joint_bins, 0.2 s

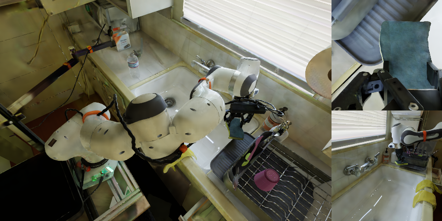R joints -68 61 75 -85 -74 89 -33, 619 -292 272, -15 -29 -94, -72 68 -9, 55. Camera 60 -463 1006, 36 50 -79, 81 -59 0

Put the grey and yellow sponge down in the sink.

129 126 129 127 130 126 130 41
